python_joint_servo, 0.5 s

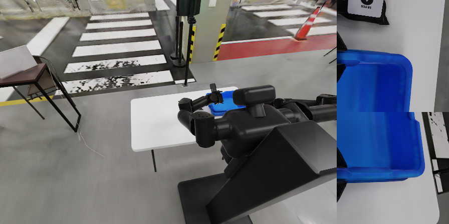R joints -13 -87 44 -109 -100 5 -15, 483 -403 108, 71 11 -70, -2 -98 -18, 17. L joints -63 8 -80 -76 111 15 66, 554 -98 103, 58 -11 -81, -1 -99 13, 16. Camera -338 451 1059, 65 -12 -75, -18 -98 0
right.servo_j([-0.234, -1.512, 0.760, -1.897, -1.738, 0.095, -0.262])
right.gripper.move(0.017)
left.servo_j([-1.100, 0.138, -1.400, -1.332, 1.943, 0.254, 1.146])
left.gripper.move(0.016)

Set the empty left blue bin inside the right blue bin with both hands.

right.servo_j([-0.212, -1.576, 0.772, -1.942, -1.761, 0.052, -0.251])
right.gripper.move(0.046)
left.servo_j([-1.098, 0.156, -1.388, -1.395, 1.964, 0.247, 1.184])
left.gripper.move(0.046)
